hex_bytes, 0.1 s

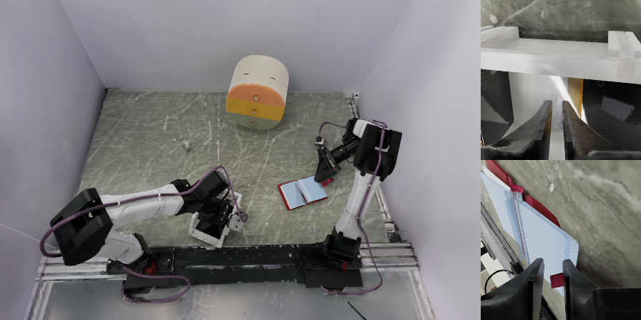R 333 917 476, -75 61 -27, 57 80 19, 18. L -36 890 317, 48 88 2, -37 22 -90, 8. Camera 938, 4 86 51, 100 -4 0

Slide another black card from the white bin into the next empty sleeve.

800800800800800800C9C7F679782E8727D7830E77
